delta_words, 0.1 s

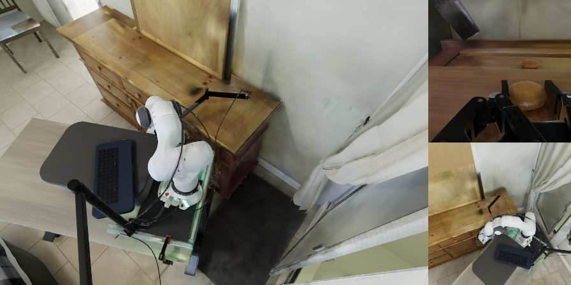R -226 1464 833, 26 97 -1, -71 20 68, 46. Camera 1071, 0 84 54, 100 0 0

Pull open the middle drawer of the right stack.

R left 7 down 1 near 7 tipnear 1 ccw 1 tipleft 2 close 41
